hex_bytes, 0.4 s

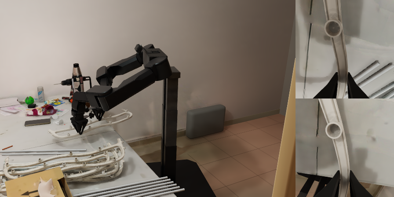R -328 835 1892, -1 100 -1, -61 0 79, 15. L -413 832 1678, -1 100 -4, 71 -2 -71, 15. Base. Camera 910, 0 34 94, 100 0 0

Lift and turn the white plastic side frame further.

8059367F67E77B82A8FFFAC7A998498488BA2ACFFF800800800
